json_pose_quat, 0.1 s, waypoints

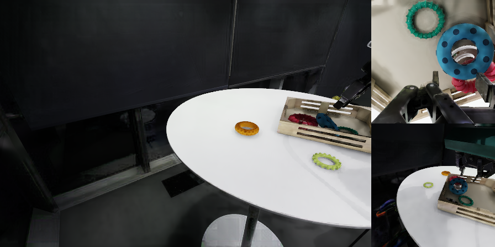R 511 -176 108, 35 19 -92, -10 98 17, 53. Camera 284 561 360, 77 -43 -47, -51 -86 -4
{"arm": {"position": [0.511, -0.176, 0.108], "rotation": [0.184, -0.034, 0.978, 0.092], "gripper": 0.053}}

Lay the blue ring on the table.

{"arm": {"position": [0.500, -0.178, 0.097], "rotation": [0.193, -0.032, 0.977, 0.086]}}
